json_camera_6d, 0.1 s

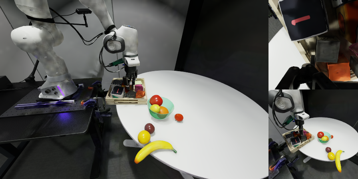R -23 -23 691, 0 83 56, 50 -49 72, 66. Camera 478, 0 -83 -56
{"arm": {"position": [-0.023, -0.023, 0.691], "rotation": [-0.868, -0.278, 0.411, 0.496, -0.488, 0.718], "gripper": 0.066}}

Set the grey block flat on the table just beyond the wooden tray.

{"arm": {"position": [-0.023, 0.005, 0.707], "rotation": [-0.849, -0.291, 0.441, 0.528, -0.472, 0.706], "gripper": 0.066}}
